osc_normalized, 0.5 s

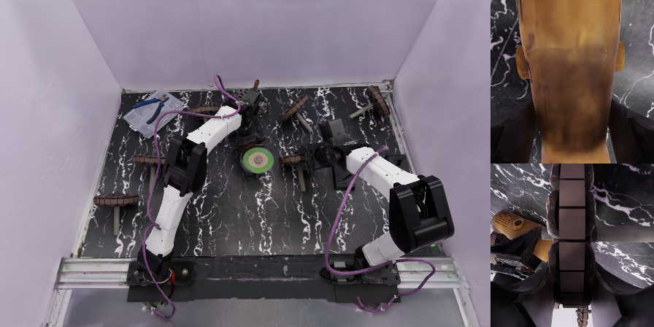R 345 -137 99, 47 27 -84, -85 -14 -52, 29. L 442 36 34, 31 -1 -95, 31 -94 11, 65. Camera -175 19 951, 51 3 -86, 0 -100 -3

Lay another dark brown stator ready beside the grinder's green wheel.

[-0.071, -0.072, -0.176, -0.054, 0.098, -0.031, -0.59, 0.000, 0.000, 0.000, 0.000, 0.000, 0.000, 0.45]
